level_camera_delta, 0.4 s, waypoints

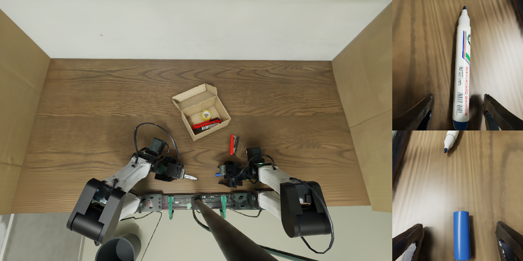R 145 890 80, -77 64 -3, -2 3 100, 68. L -65 887 89, 55 82 -14, -22 -1 -97, 45. Camera 903, 3 95 32, 100 -3 0

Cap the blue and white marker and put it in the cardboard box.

R501500505502500499501 L500500500500500500500
